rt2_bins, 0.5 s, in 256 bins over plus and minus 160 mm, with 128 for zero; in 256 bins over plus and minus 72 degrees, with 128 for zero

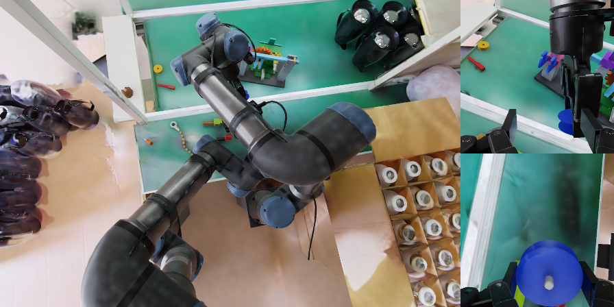R 478 -195 166, -48 -37 -80, -82 -15 56, 61. L 411 -143 258, 81 14 -57, 30 -93 20, 64. Camera 140 -14 994, 13 -11 -99, -18 -98 8

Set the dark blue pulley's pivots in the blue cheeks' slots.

0 128 128 128 128 128 128 195 133 99 102 126 127 129 18
